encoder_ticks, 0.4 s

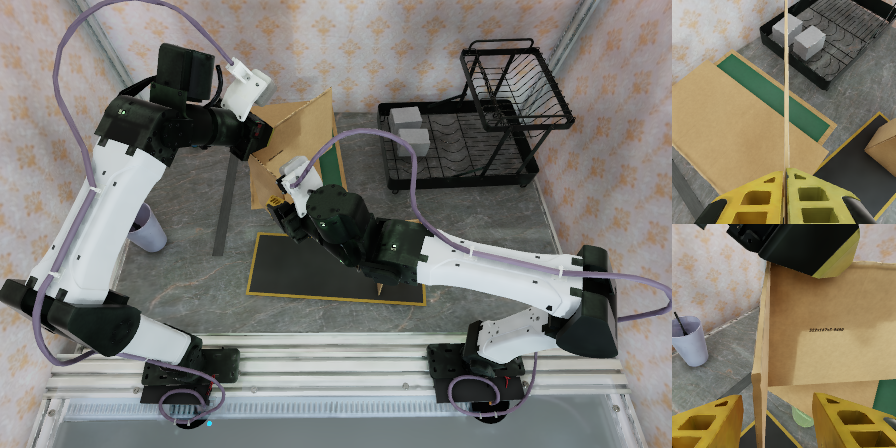R joints 68 81 69 -7 27 6, 234 78 322, 73 62 -29, 65 -76 3, 40. L joints -20 86 104 -60 17 13, 340 111 365, 54 -54 -65, -69 -72 2, 2. Camera -131 -2 854, 49 -1 -87, -2 -100 0
2817,2966,2830,1969,2356,2119,40,1825,3029,3234,1362,2244,2201,2

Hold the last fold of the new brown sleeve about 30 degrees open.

2780,2789,2698,1943,2263,2100,48,1824,3029,3241,1379,2243,2201,0
